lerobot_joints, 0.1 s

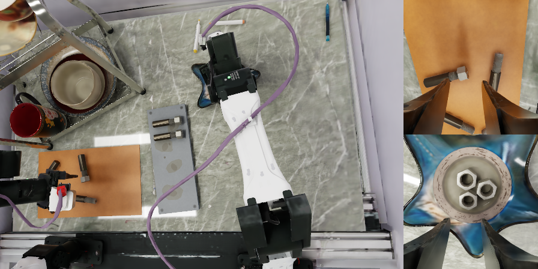R joints 15 133 112 -44 -4 -10, 507 -162 62, 41 20 -89, 44 -90 1, 44. L joints 1 78 53 -67 29 92, 213 262 100, 1 -49 -87, -100 0 -1, 45. Camera 304 -194 707, 10 15 -98, 3 -99 -14
{"right_j1.pos": 14.5, "right_j2.pos": 132.9, "right_j3.pos": 112.3, "right_j4.pos": -43.9, "right_j5.pos": -4.1, "right_j6.pos": -10.3, "right_grip.pos": 50, "left_j1.pos": 1.5, "left_j2.pos": 77.5, "left_j3.pos": 53.4, "left_j4.pos": -67.2, "left_j5.pos": 28.5, "left_j6.pos": 92.0, "left_grip.pos": 51}

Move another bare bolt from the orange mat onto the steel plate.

{"right_j1.pos": 14.5, "right_j2.pos": 132.9, "right_j3.pos": 112.3, "right_j4.pos": -43.8, "right_j5.pos": -4.1, "right_j6.pos": -10.3, "right_grip.pos": 50, "left_j1.pos": 10.1, "left_j2.pos": 75.4, "left_j3.pos": 48.1, "left_j4.pos": -73.4, "left_j5.pos": 28.1, "left_j6.pos": 105.5, "left_grip.pos": 51}
